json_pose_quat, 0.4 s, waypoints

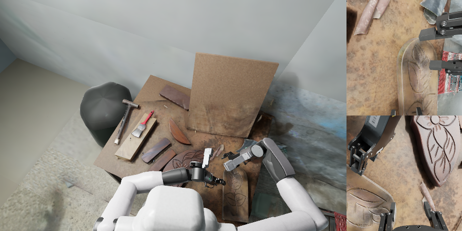R 376 -280 121, -2 40 -92, 83 52 21, 52. L 263 -244 80, -3 -59 -80, -9 -80 59, 39. Camera 18 25 1260, 49 1 -87, 7 -100 2
{"right": {"position": [0.376, -0.280, 0.121], "rotation": [0.104, -0.460, -0.864, -0.175], "gripper": 0.052}, "left": {"position": [0.263, -0.244, 0.080], "rotation": [0.313, 0.949, -0.048, -0.001], "gripper": 0.039}}

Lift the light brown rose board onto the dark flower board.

{"right": {"position": [0.339, -0.309, 0.109], "rotation": [0.068, -0.345, -0.918, -0.182], "gripper": 0.050}, "left": {"position": [0.237, -0.277, 0.077], "rotation": [0.333, 0.942, -0.043, -0.019], "gripper": 0.040}}
